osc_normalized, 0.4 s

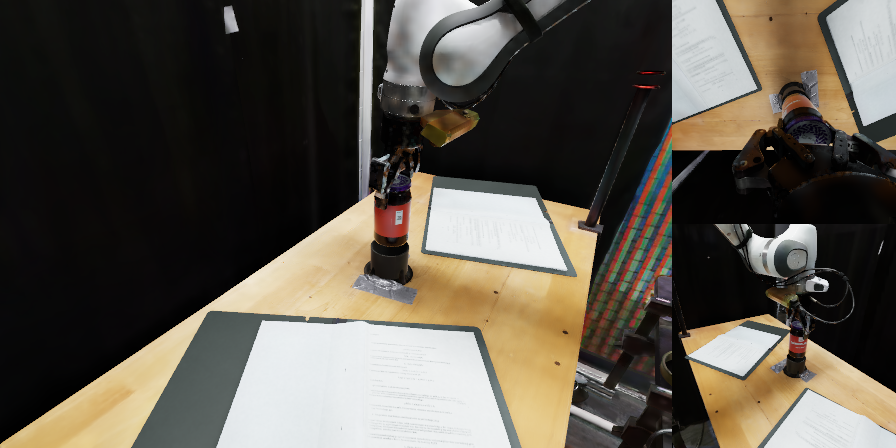R 670 113 174, 9 -1 -100, 0 100 -1, 72. Camera 358 661 474, 55 -67 -50, -77 -63 -1

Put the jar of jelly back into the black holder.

[-0.002, -0.002, -0.069, 0.000, 0.000, 0.000, 0.29]
